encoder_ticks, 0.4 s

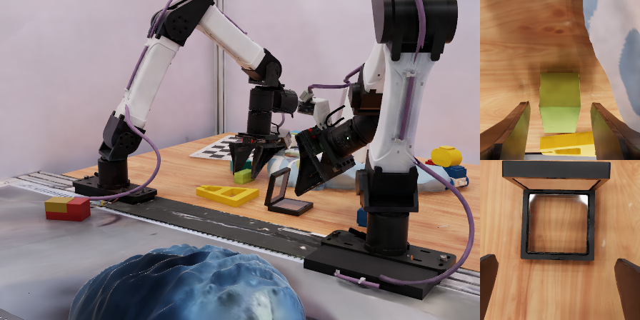R joints 33 67 25 -12 -47 -45, 145 -91 64, -7 82 -57, 100 7 -1, 86. L joints -27 117 80 -59 3 -26, 268 142 24, -13 0 -99, -2 -100 0, 46. Camera -823 -605 365, 80 56 -23, 58 -82 0
2421,2812,2333,1909,1511,1531,86,1746,3382,2959,1379,2087,1757,46

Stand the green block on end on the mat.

2421,2812,2333,1909,1511,1531,86,1744,3387,2943,1391,2088,1756,45
